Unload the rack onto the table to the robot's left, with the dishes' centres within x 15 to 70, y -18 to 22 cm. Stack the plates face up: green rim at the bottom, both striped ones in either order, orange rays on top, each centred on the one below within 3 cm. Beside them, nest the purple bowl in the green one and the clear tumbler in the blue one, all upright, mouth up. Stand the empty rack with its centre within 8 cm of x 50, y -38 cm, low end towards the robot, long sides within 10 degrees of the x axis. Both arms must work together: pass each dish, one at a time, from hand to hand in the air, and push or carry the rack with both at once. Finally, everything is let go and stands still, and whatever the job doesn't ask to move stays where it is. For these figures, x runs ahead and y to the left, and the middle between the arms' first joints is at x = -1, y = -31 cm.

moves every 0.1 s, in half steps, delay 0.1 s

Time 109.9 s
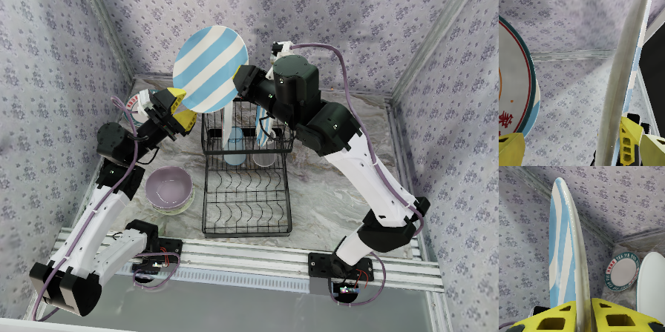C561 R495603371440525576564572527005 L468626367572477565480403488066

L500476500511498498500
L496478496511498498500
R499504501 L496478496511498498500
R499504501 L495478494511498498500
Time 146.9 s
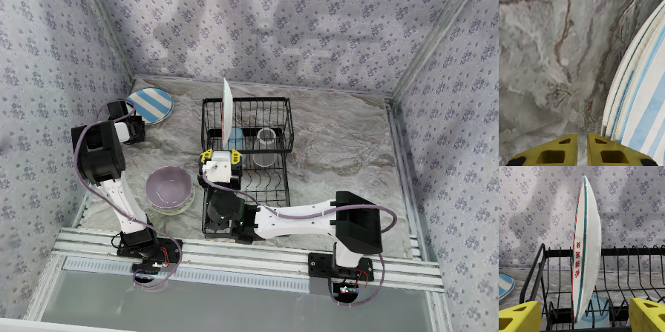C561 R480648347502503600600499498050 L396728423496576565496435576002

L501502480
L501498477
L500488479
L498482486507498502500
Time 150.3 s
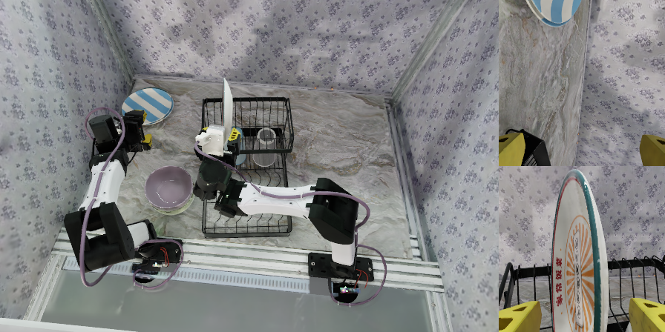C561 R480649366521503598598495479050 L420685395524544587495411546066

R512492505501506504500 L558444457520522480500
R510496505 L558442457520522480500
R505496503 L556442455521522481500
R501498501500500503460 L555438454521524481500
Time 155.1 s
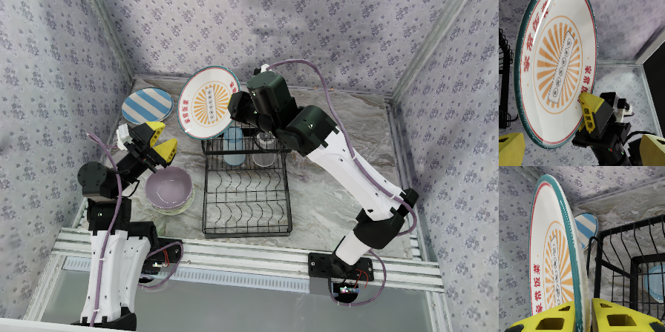C561 R492625372446549569577561516006 L454638352567483572481402494066

R488442508514500525495
R478464514510498518495
R475468514512498516495
R476468516512498516495
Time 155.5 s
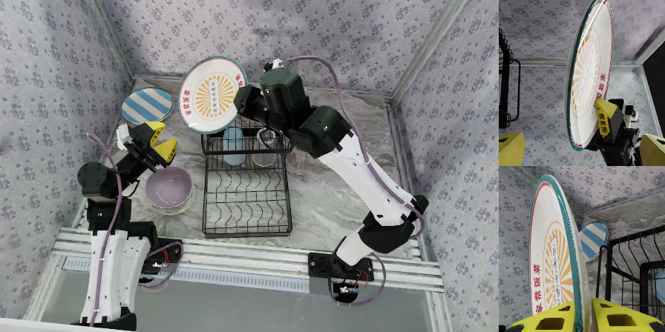C561 R495620370445545570574565517006 L454638352567483572481402494066

R476468516512498516495
R476468516513498515495
R479470516512500513495
R481476514511500512495
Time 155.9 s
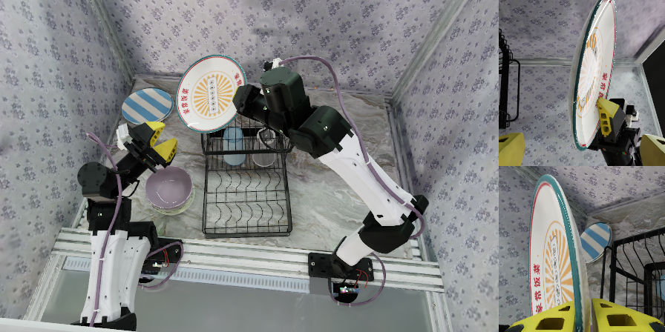C561 R494619370443543570572567518006 L454638352567483572481402494066

R484482512508500509495
R485490510505500506495
R488498508
R491506508
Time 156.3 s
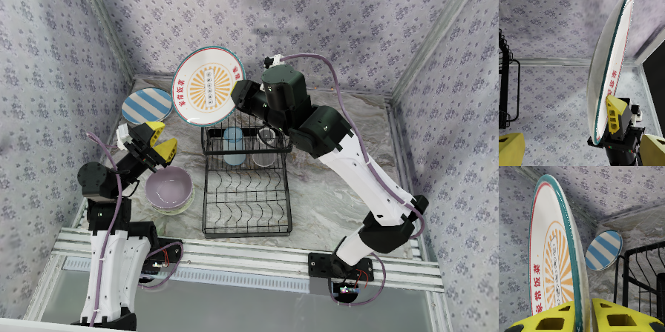C561 R493615371441537572569569521006 L454638352567483572481402494066

R494510505
R497510503
R500508500
R501504499
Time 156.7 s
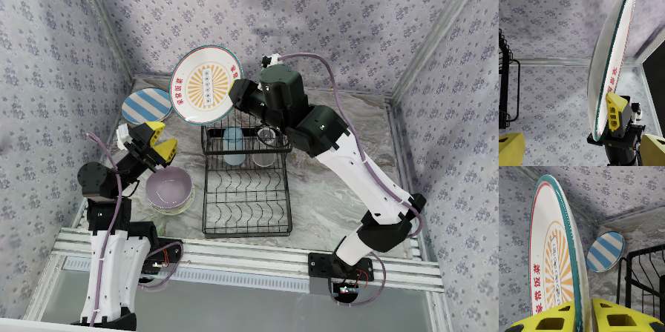C561 R492615372441537572569570521006 L454638352567483572481402494066

R501504499
R501504499
R501504499
R501504499
R501504499
R501504499
R501504499
R501504499
hold
L513490518502500509500
L523480535507502517500
L531474547507498520500
L522480552509490519500
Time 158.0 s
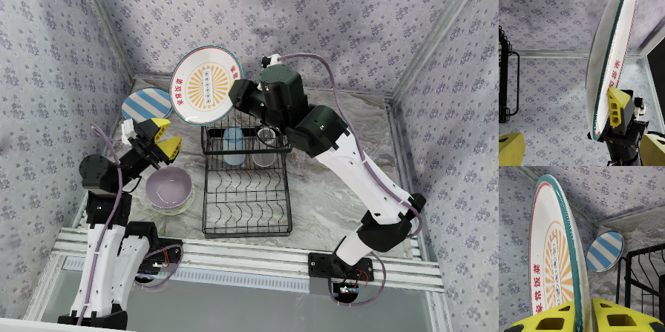C561 R492616372441537572569569521006 L459636355573486567486401495066

L517484544510488515500
L506488534511486512500
L503488530508486509500
L503486524508488506500
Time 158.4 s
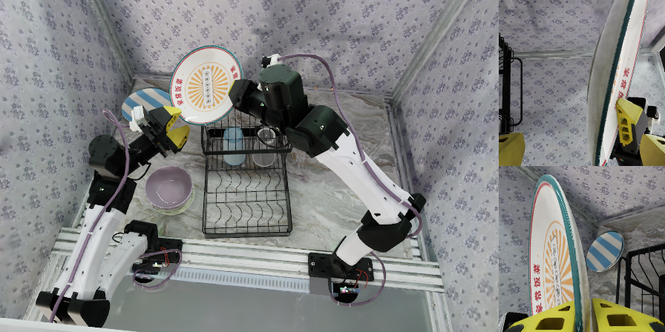C561 R492616372441537572569569521006 L463635360573489567491401494066

L503484519508490503500
L502484517508490503500
L502482517510490502500
L503478516510490502500
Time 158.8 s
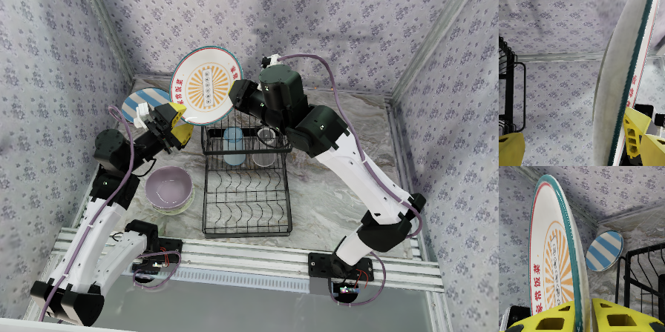C561 R492616372441537572569569521006 L466636363573491568492400495066

L502476514511492501500
L497476508511492501500
L491478505511492501500
L490476501511492501500
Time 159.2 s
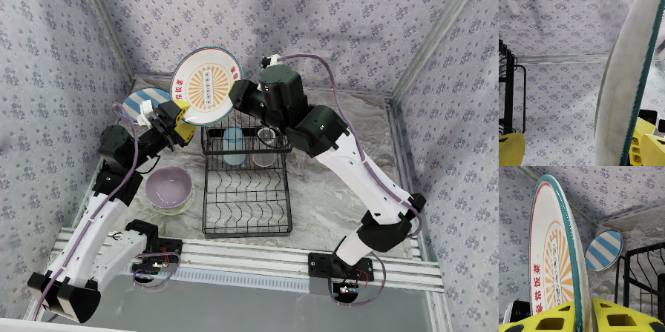C561 R492616372441537572569569520006 L467636365572491569493400495066

L492478500511494501500
L492478500511494501500
L492478500511494501500
L493480498510494502500
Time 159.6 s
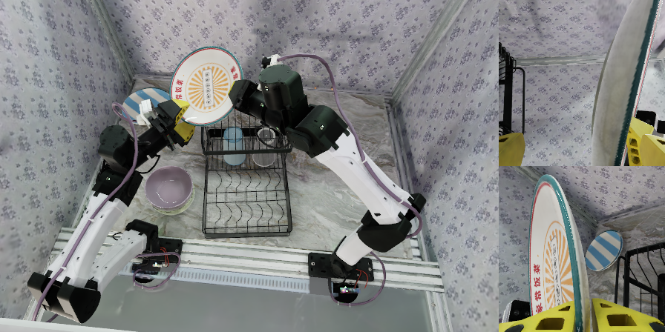C561 R492616372441537572569569520006 L467635365571490569493400493066

L495486497508496500500
L496494498
hold
L501506501
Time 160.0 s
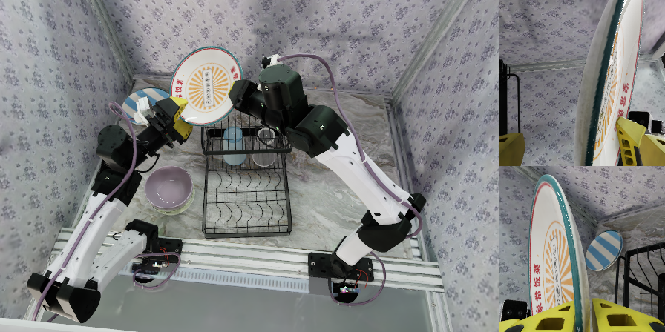C561 R492616372441537572569569520006 L466633366570488570493401490066

L501506501
L501506501
L500506500
L500506500
L501506501
L501508501
L501506501
L500506500497500500460
L501506501497500500460
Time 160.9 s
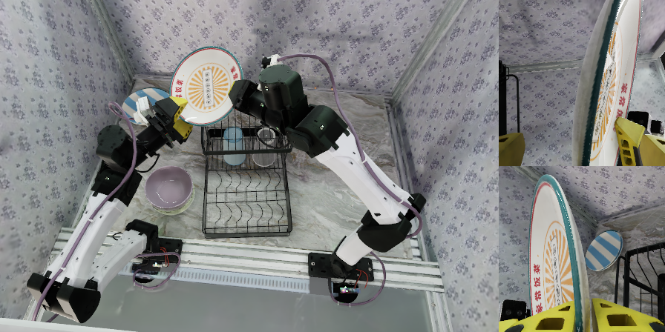C561 R492616372441537572569569520006 L466633366570488570493401489057

L500506500497500500460
L501506501497500500472
L501506501497500500483
L500502500499500501494
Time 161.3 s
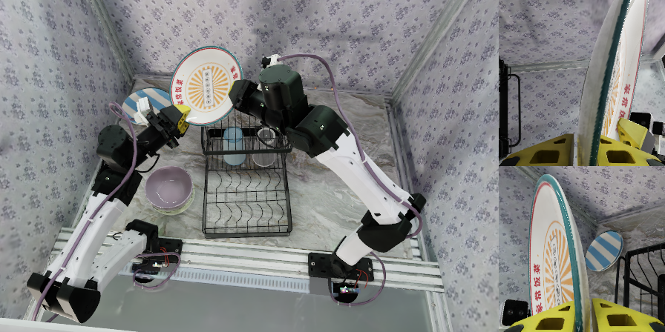C561 R492616372441537572569569521006 L466633366570488571493401491007

L500502500500500500494
L500502500500500500494
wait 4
R500500500499500501523
R500500500499500501523
R500502500499500499517
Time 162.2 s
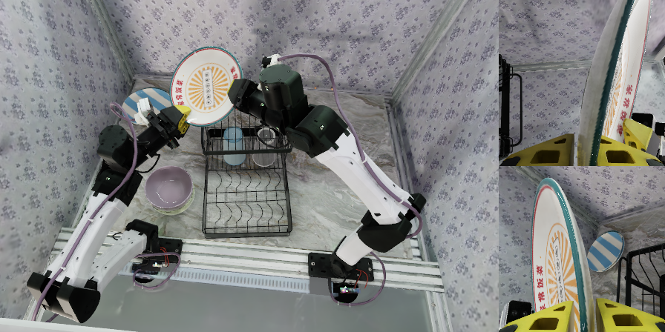C561 R492615372441535572567571521027 L466636366570491571494400493006

R501510499 L499484496
R501508499500498494500 L499482496506500500494
R501508499500498494500 L499484496
R511504485500498494500 L499484496
R520498471500498494500 L500484497
R535490452500500494500 L488488519500492500494
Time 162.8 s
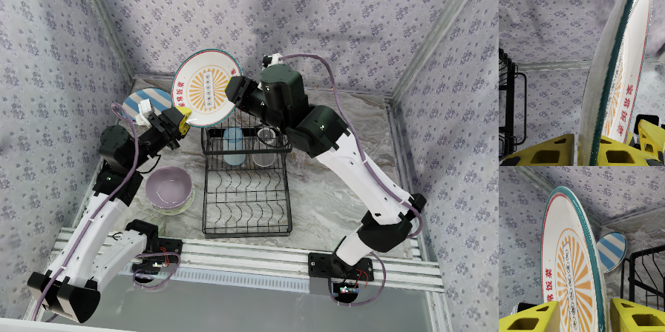C561 R493614372441535572567571520028 L466636366570491571494400493006

R547484439499500493500 L473494542493484501494
R542494442498500491500 L460500563489474502494
R530518455492500488500 L447504576484468501494
R518546476488502481500 L446494569489468499494
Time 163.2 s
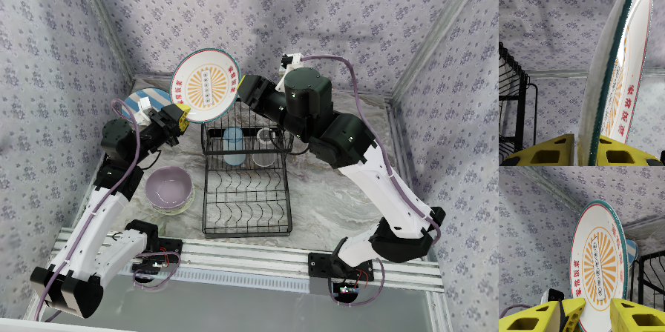C561 R501602362438525574561575526028 L463642375564502577498400504006

R491584484480500475540 L444478560496470498494
R473606484476498470540 L441462558501470499494
R466618482475498469540 L444458555504472499494
R461630481475498469523 L443466556501472499494
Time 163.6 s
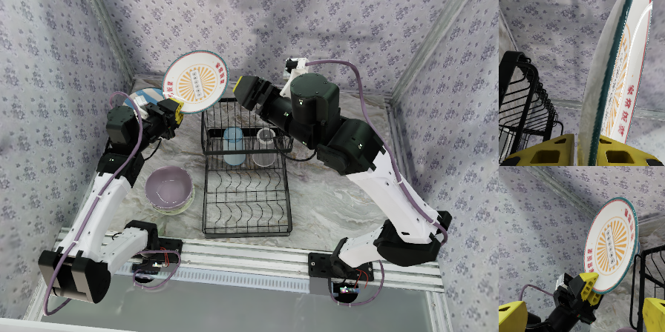C561 R500604359437528572562574526072 L456648385553513584500401516006

R457638479475500469513 L444474555500474500494
R456640475476500467500 L443480556499474499494
R471608483483502475500 L457468539504480499494
R474604489487506477500 L457468539504480499494
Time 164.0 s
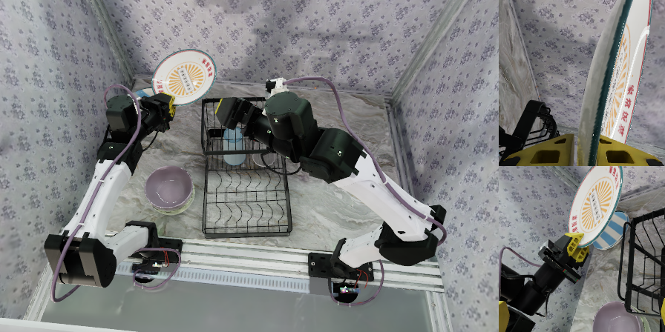C561 R493618354437539567568570523089 L447654394540524588499404526006

R471610491490508477500 L454468541504480499494
R464618484492508475500 L446472551503478500494
R474596489493508480500 L455468540506482500494
R475596496496510480500 L452476540504482502494
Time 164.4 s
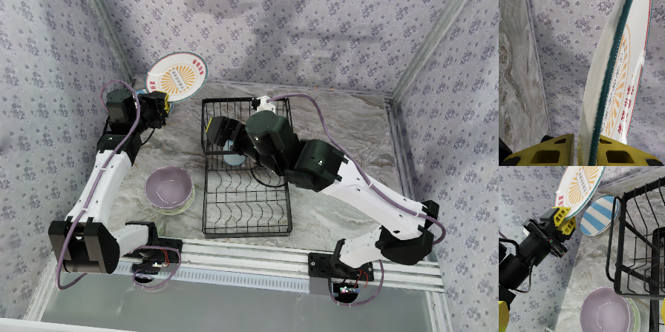C561 R487630351440546565572566521089 L439660402529534589498407536006

R473604500500514479500 L451478541503482503494
R466626495501514475500 L443482551500478503494
R472610498500512476500 L454474541504482502494
R477612507506516476500 L452482540503482503494
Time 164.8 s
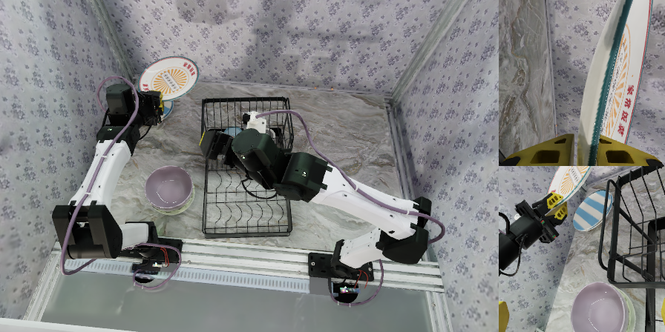C561 R483639348443547568575563520089 L432666407520543588497410544006

R477618513510518478500 L448486541501482501494
R474640510513520472500 L440492550498478504494
R478620509509516474500 L451482541503482503494
R484614515514520474500 L450490540501482504494
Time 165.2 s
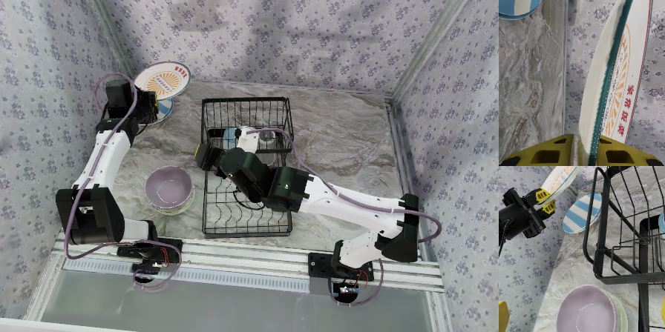C561 R480649348448545573578560519089 L426672412513550585495414551006

R492612518520522474500 L445494541501482504494
R495630518523524469500 L436502549497478505494
R498616515517518468500 L448492541501482504494
R505608517517518468500 L447498537500482506494
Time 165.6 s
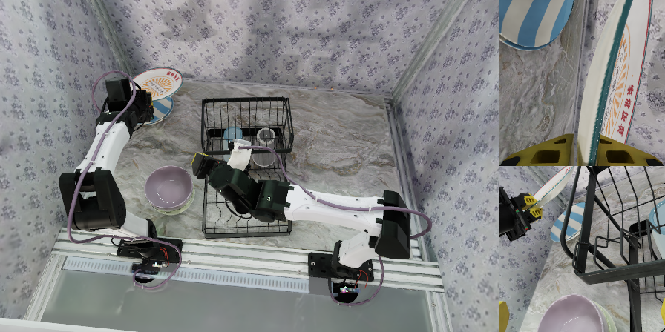C561 R477661350457540581582554517089 L418681417503560580492420560006

R514602519520520469500 L444502536500482506494
R517616519525522465500 L436512546497480505494
R515610514518518463500 L447502539500482506494
R520606514516516461500 L449510532500482506494
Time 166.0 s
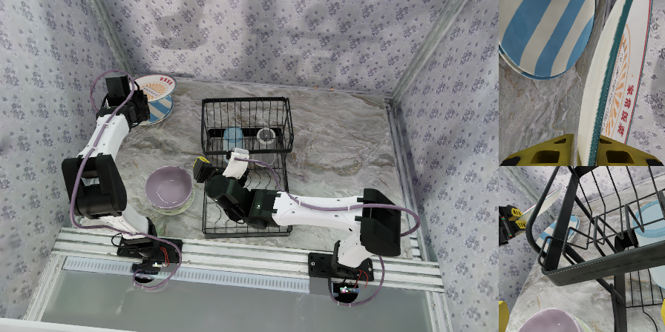C561 R478671352466534588586548515089 L411688421496566575490425566006

R525598516519518461500 L450516531500484506494
R532610517520520456500 L445526538498482507494
R528604513514516458500 L451512535502484506494
R536608516514516453500 L460514530508486506494
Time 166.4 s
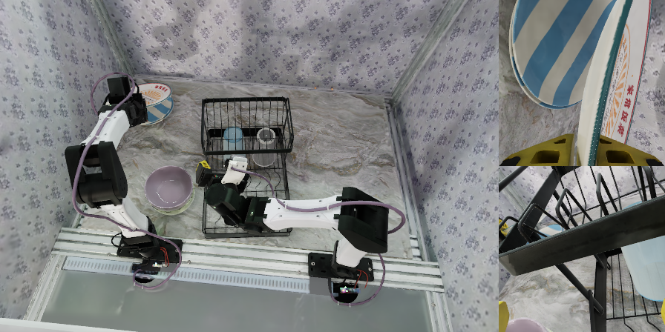C561 R479679354474528593591540513089 L405699422490573568488431572006

R544608522516518449500 L470510529512490505494
R543610521513518448500 L476504530515492505494
R547614523509518444500 L477502526514492504494
R548602524509516447500 L481498517513494502494
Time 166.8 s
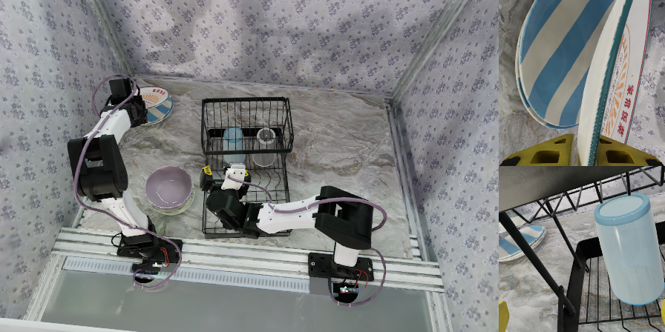C561 R480687356482523596595528511089 L403702424487572568488431571006

R548596524507516448500 L482492513511494501494
R546594518504514451500 L484490512511494501494
R539584519501512456500 L484490512511494501494
R534574520499508460500 L485490513511494501494
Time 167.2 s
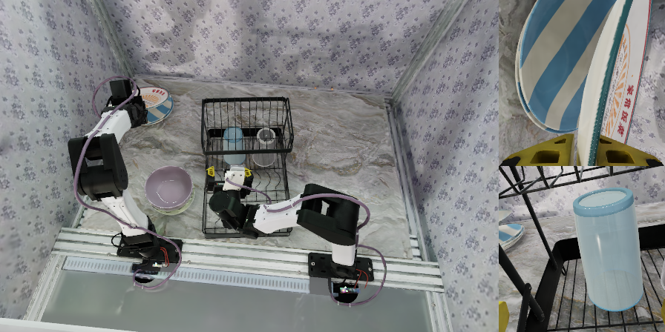C561 R482693360489520597598518508089 L403702424487572568488431571006

R533572522496508463500 L487490512511494501494
R532574517495506464500 L491490511508496500494
R526578514494506463500 L495494507507496499494
R525580513492504464500 L498496504
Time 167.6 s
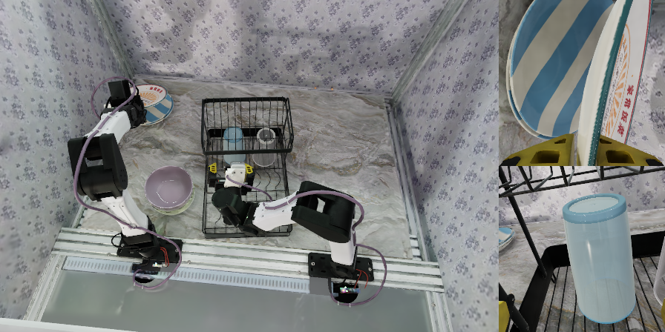C561 R484693363492518598599516506089 L401701426485569571487428568006

R523580514492504464500
R521576511492502467500
R518572505491502468500
R516570499492500470500
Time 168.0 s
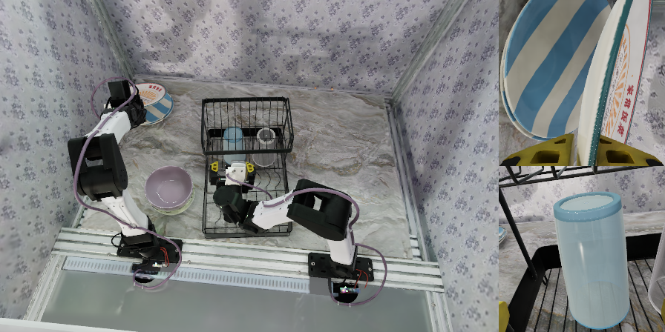C561 R485695365494517598599512504089 L401701426485568572486427567006

R516570499490500471500
R514570498490500471500
R516572499489500470500
R514564498490500471500
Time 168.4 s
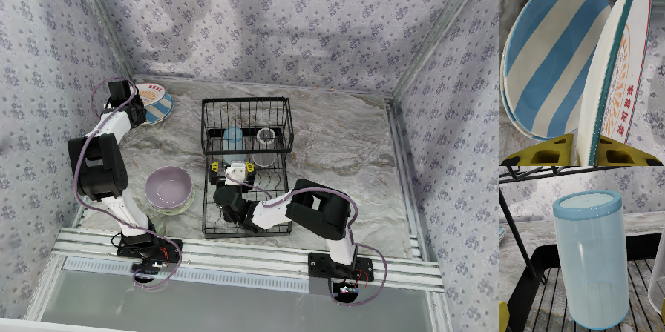C561 R485697365494518598599510504089 L401701426485568572486427567006

R514548498493500477500
R510528496495500486500
R506514498496500493500
R501504499
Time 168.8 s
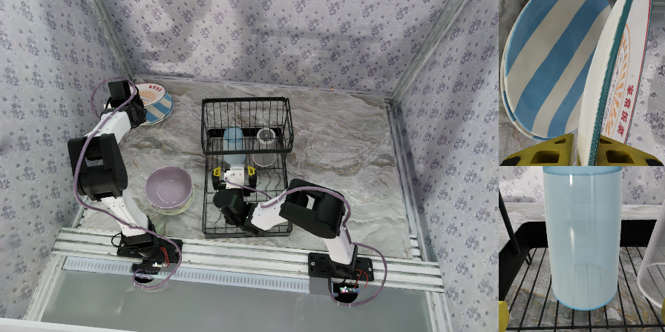C561 R486703365496521598600501504089 L401701426485568571486427567006

hold
hold
R499494501
R499494501
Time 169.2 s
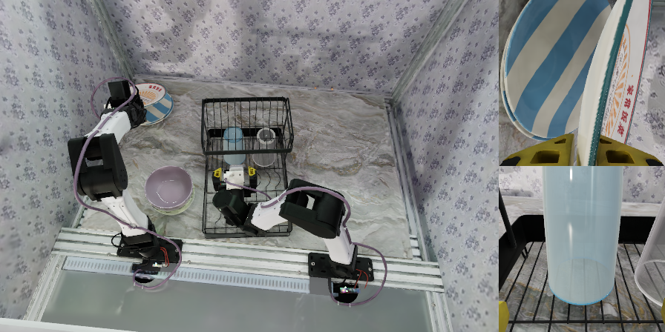C561 R486704365497522597600498504089 L401701426485568571486427567006

R499494501
R499494501
R499494501
R499494501
R499494501
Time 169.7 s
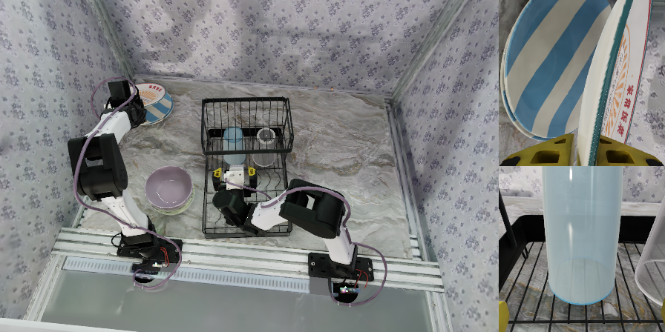C561 R486704365497522597600498504089 L401701426485568571486427567006

R499494501 L497518508496502498494
R499494501 L493536519492502497494
R497494500 L491552526490502495494
R497494500 L490552533492502494494
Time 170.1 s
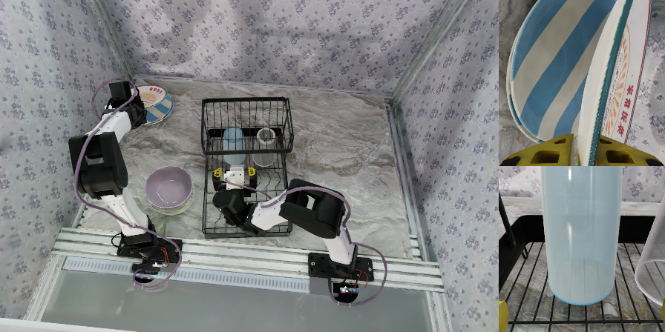C561 R486704365497522597600499504089 L400708426485572567485431571006

R497494500 L492526534
R497494500 L497500535509504498494
R497494500 L502498523506504498494
R497494500 L502496517506504498494
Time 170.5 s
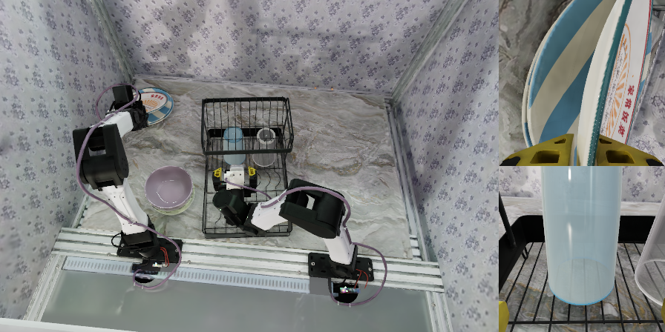C561 R486704365497522597600499504089 L399713429485573566484432572006

R497494500 L502494514
R497494500 L503494513
R499496501 L505502506495504497514
R497496500 L507510499485504495505
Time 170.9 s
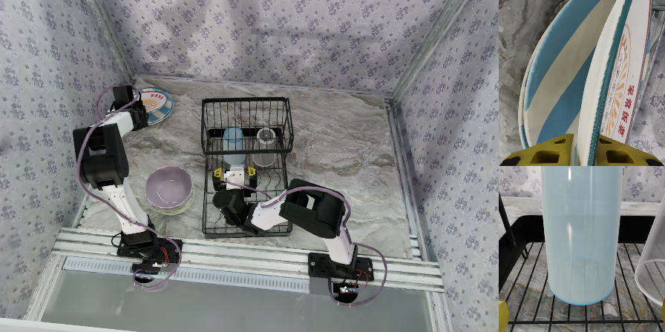C561 R486704365497522597600499504089 L399713429485573567484432571008

R497496500 L509522486471504491512
R499496501 L513546467452504489505
R499496501 L519568449443504487514
R500496500 L519574440443504487510
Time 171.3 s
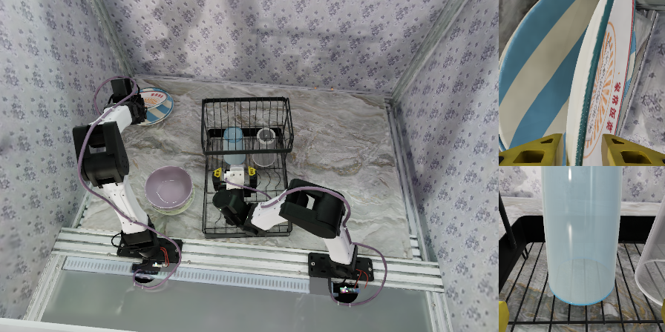C561 R486704365497522597600499504089 L398711432486576564484435574024

R500496500 L521566428451504490505
R500496500 L523560421459504491500
L523552421465504491500
L521548425468504491500
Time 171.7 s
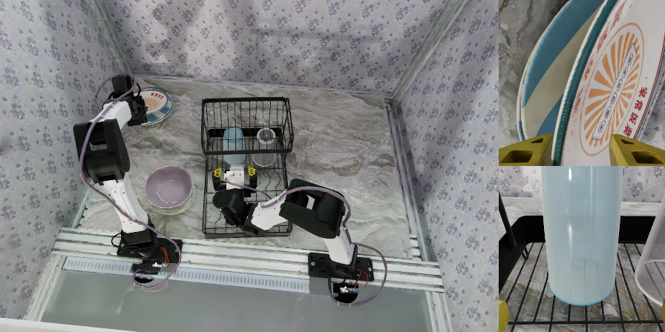C561 R486704365497522597600499504089 L399714430487581557482441579029

R499496499 L521538425472504493500
L520526429475504493500
L520520429476504494500
L519514435479504495500
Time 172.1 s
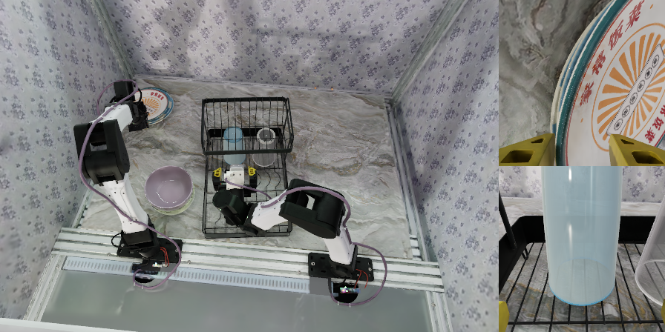C561 R486704365497522597600499504089 L400718425488584553482445582029

L520514432479504495500
L519514437479504495500
L517516444479504495500
L516526446479504495500
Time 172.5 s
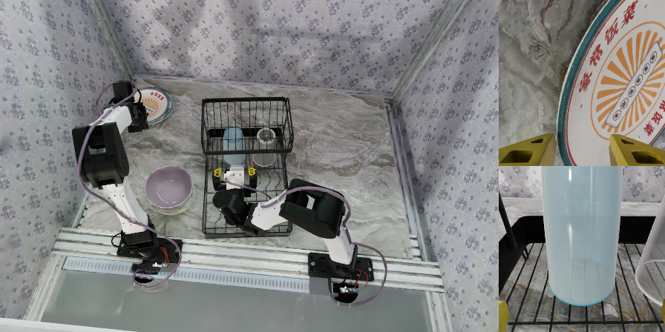C561 R486704365497522597600499504089 L400715424488583554482444581029

L517532444476504494500
L517532444476504494500
L517530444476504494500
L516530449476504494500
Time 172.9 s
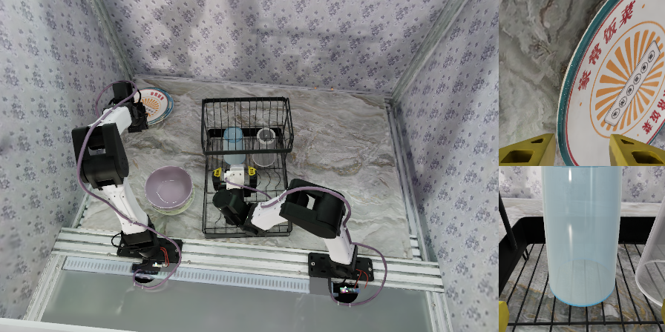C561 R486704365497522597600499504089 L400715423488583555482444581029

L514528453476504494500
L512526460479502495500
L509524465483502496500
L506518473486502496500
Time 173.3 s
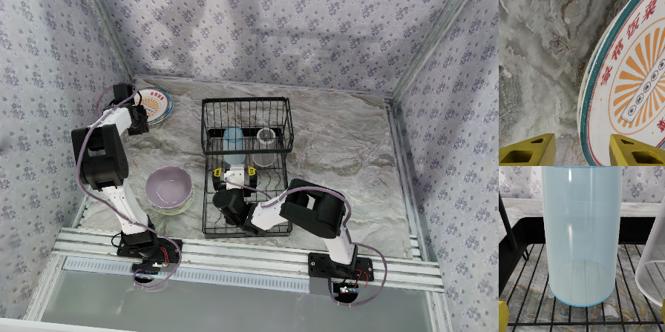C561 R486704365497522597600499504089 L402717419490586550482449584029

L505512482490500498500
L502504490
hold
hold
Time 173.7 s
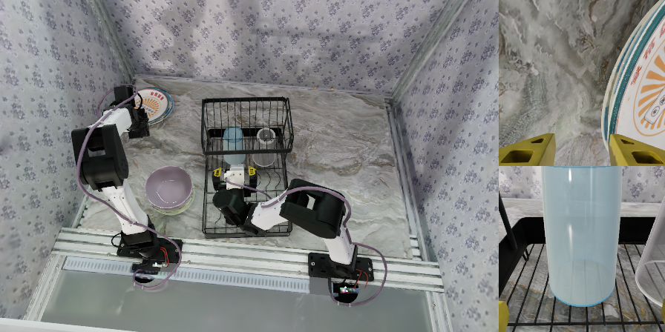C561 R486704365497522597600499504089 L402719416491588546482453587029

L498496504
L500496506
L500496506
L500496506
L498496504
L498496504
L500496506
L500496506
R499504523503504500500 L507478505508508503540
R496508544504508499500 L511460503514514509540
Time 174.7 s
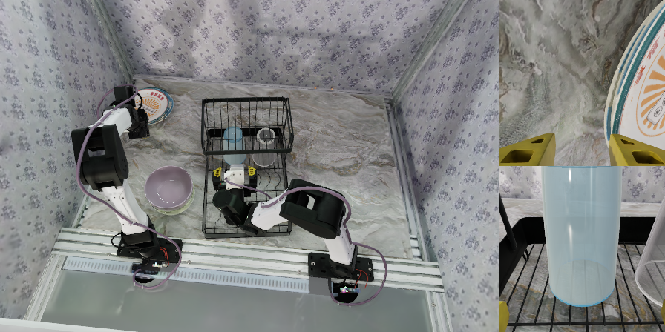C561 R486704365497522597600500504089 L403719416492589546482454587039

R495516563507514499500 L523436501522526515540
R497538572505516490500 L530424497529534520525
R503556567504514483500 L540426494530540524515
R507554558502512482500 L543430494531542526500
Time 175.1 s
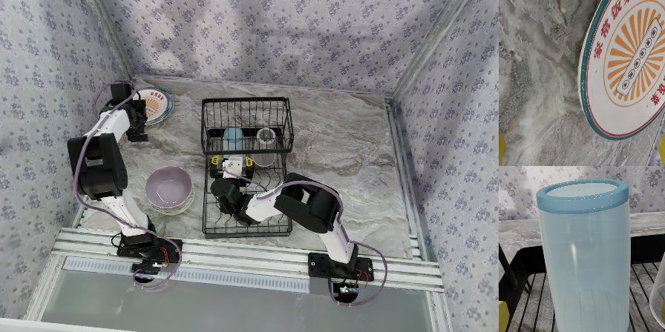C561 R484700375502517599600507497089 L405708415491582556493444582091

R508548554504512483500 L544432495530544527500
R508542554504512486500 L544432495531544529500
R507546553504512486500 L546432494532544527500
R508548551502512485500 L547432490534542529500
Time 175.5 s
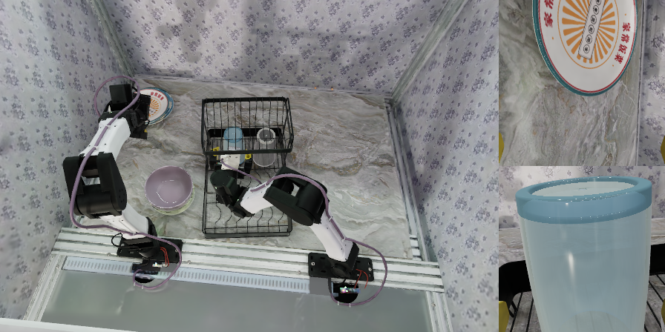C561 R484701385509512599599507490089 L412694412494571570518431570092

R508550533499508484500 L549434489535542530500
R509548516498504483500 L550434487535542530500
R507546505497502484500 L552436486536542532500
R505546503495500486500 L550436485536542532500
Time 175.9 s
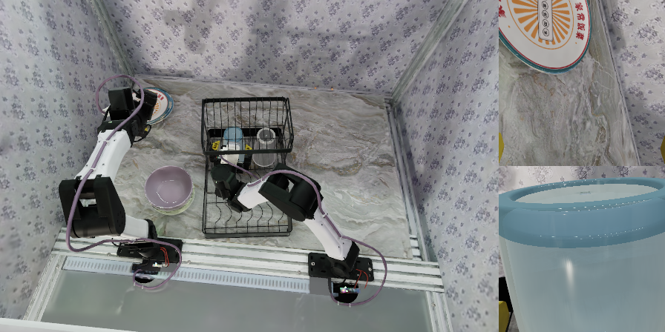C561 R484702389512510599599506487089 L418684408499560580536426556092

R505546503495500486500 L553438482536540532500
R505546503495500486500 L552436480539540532500
R505542503494500487500 L555440478539540532500
R505528503495500491500 L554440476539538532500
